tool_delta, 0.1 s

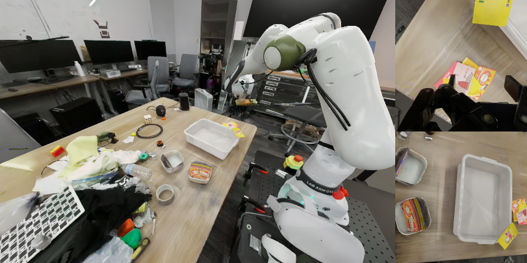R 313 504 906, -2 100 2, -99 -2 -13, 74. Camera 657, 2 59 81, 100 -3 0

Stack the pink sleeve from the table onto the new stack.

R430490522503502498499
